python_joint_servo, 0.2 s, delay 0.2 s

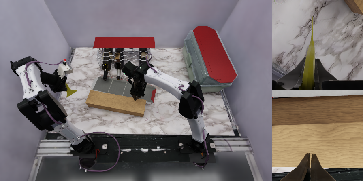R joints 49 122 111 -72 3 67, 261 38 105, 9 7 -99, -30 -95 -9, 3. L joints 34 101 94 -84 34 87, 294 437 170, 29 -45 -84, -79 -61 5, 7. Camera -110 43 852, 49 -1 -87, -1 -100 0
right.servo_j([0.851, 2.135, 1.944, -1.251, 0.046, 1.169])
right.gripper.move(0.003)
left.servo_j([0.600, 1.758, 1.647, -1.469, 0.587, 1.511])
left.gripper.move(0.007)

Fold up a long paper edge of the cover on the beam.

right.servo_j([0.725, 1.949, 1.738, -0.978, -0.067, 0.662])
right.gripper.move(0.009)
left.gripper.move(0.000)
